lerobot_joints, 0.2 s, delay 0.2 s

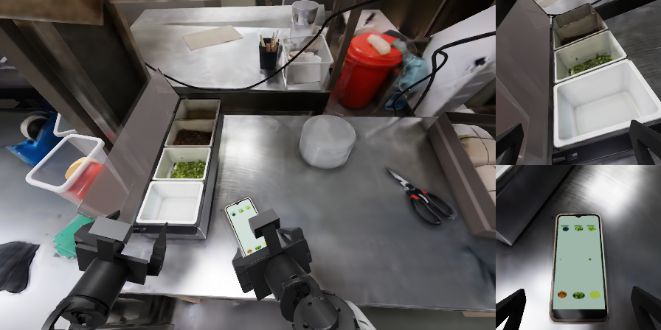R joints 14 -13 30 118 -11 -50 -10, 432 16 87, 66 35 -66, 46 -89 -1, 89. L joints -31 14 -2 -125 -7 26 -1, 445 246 145, 93 -1 -36, -13 -94 -32, 89. Camera 309 23 526, 59 5 -81, 4 -100 -3
{"right_j1.pos": 13.8, "right_j2.pos": -13.4, "right_j3.pos": 30.2, "right_j4.pos": 118.0, "right_j5.pos": -11.2, "right_j6.pos": -50.5, "right_j7.pos": -10.3, "right_grip.pos": 99, "left_j1.pos": -30.9, "left_j2.pos": 14.4, "left_j3.pos": -2.2, "left_j4.pos": -125.3, "left_j5.pos": -7.2, "left_j6.pos": 25.9, "left_j7.pos": -0.9, "left_grip.pos": 99}

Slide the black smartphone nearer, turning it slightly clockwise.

{"done": true}
